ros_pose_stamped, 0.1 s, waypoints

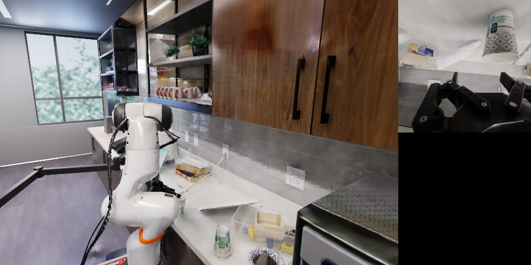R 319 433 166, 86 -9 -50, 4 99 -10, 85. Camera -175 -700 786, 48 85 -21, 87 -49 0
pose: {position: {x: 0.3186, y: 0.4326, z: 0.1661}, orientation: {x: -0.006, y: 0.867, z: -0.053, w: 0.496}}
gripper: {position: 0.0846}

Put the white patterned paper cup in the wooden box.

pose: {position: {x: 0.2840, y: 0.4727, z: 0.1464}, orientation: {x: -0.021, y: 0.866, z: 0.011, w: 0.499}}
